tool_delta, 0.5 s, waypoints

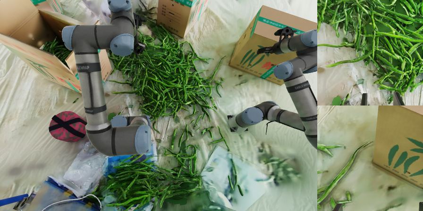R 716 795 682, -2 88 47, 100 -1 7, 87. L -106 660 534, 3 99 13, 99 -1 -16, 34. Camera 1196, 3 93 35, 100 -4 0

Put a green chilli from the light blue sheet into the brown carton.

L414715573495496549501
